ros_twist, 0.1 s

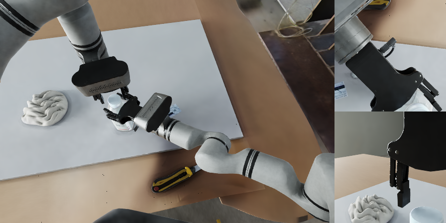R 393 224 169, 36 90 -26, 93 -37 0, 55. L 392 219 219, 0 0 -100, -45 89 0, 55. Camera 128 17 708, 44 8 -89, 17 -99 0

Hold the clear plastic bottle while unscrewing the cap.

right_twist: {linear: {x: 0.000, y: 0.000, z: 0.000}, angular: {x: 0.00, y: 0.00, z: 0.00}}
right_gripper: {position: 0.038}
left_twist: {linear: {x: -0.005, y: 0.001, z: -0.015}, angular: {x: 0.00, y: 0.00, z: 0.00}}
left_gripper: {position: 0.055}
